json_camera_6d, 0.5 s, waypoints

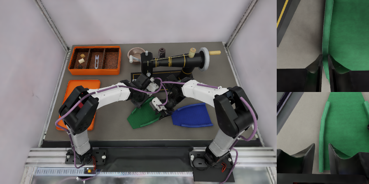R 106 127 845, -63 67 39, -51 -74 43, 28. L 10 72 913, 32 25 92, 63 66 -40, 11. Camera 858, -4 -49 -87
{"right": {"position": [0.106, 0.127, 0.845], "rotation": [-0.579, -0.072, -0.812, -0.512, -0.743, 0.431], "gripper": 0.028}, "left": {"position": [0.010, 0.072, 0.913], "rotation": [0.706, -0.706, -0.055, 0.633, 0.664, -0.397], "gripper": 0.011}}

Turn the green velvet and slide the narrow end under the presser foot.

{"right": {"position": [0.108, 0.135, 0.860], "rotation": [-0.584, -0.073, -0.808, -0.511, -0.741, 0.436], "gripper": 0.028}, "left": {"position": [0.009, 0.071, 0.913], "rotation": [0.705, -0.707, -0.057, 0.635, 0.664, -0.395], "gripper": 0.000}}
